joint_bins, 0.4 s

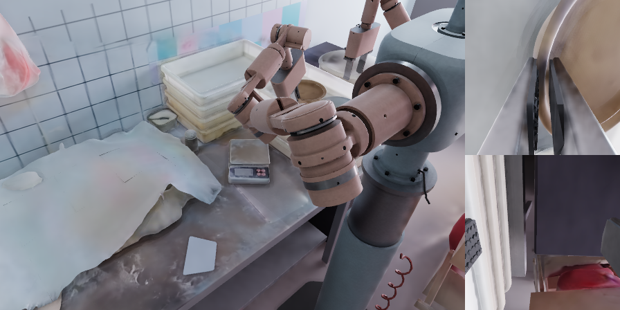R joints -41 58 78 -100 49 138 22, 428 -407 252, 1 1 -100, 4 -100 -1, 82. L joints -143 -112 155 -67 -44 78 -83, 469 -119 231, 9 -48 -87, 15 -86 49, 6. Camera -238 761 898, 59 -48 -65, -63 -77 0

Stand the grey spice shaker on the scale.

128 128 128 128 128 128 128 255 129 128 129 125 129 128 126 77
